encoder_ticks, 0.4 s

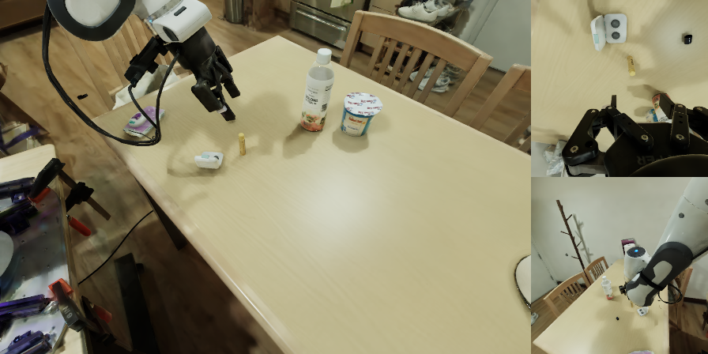R joints 85 29 -70 -144 30 169 30, 544 38 147, 37 -26 -89, 58 82 1, 71. Camera 359 -421 516, 31 54 -78, 87 -50 0
3019,2381,1253,413,2384,3974,2389,71

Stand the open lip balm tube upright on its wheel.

3017,2384,1253,418,2382,3971,2390,70
